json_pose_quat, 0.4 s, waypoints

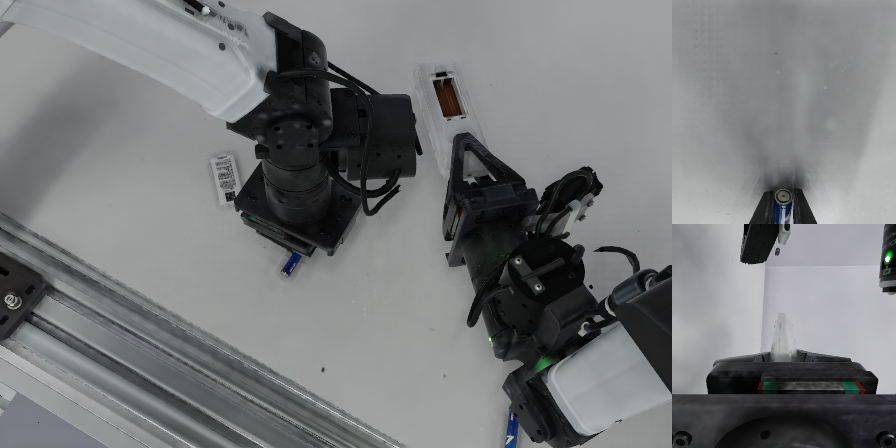R 309 5 97, 76 64 -2, 2 0 100, 22. L 190 114 13, -1 0 -100, 2 -100 0, 10. Camera -101 -81 703, 42 23 -88, 49 -87 1
{"right": {"position": [0.309, 0.005, 0.097], "rotation": [0.291, 0.305, 0.645, 0.637], "gripper": 0.022}, "left": {"position": [0.190, 0.114, 0.013], "rotation": [0.000, 1.000, 0.009, -0.003], "gripper": 0.010}}

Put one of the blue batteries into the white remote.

{"right": {"position": [0.307, 0.007, 0.097], "rotation": [0.291, 0.304, 0.646, 0.636], "gripper": 0.000}, "left": {"position": [0.194, 0.117, 0.034], "rotation": [-0.005, 1.000, 0.015, -0.005], "gripper": 0.000}}
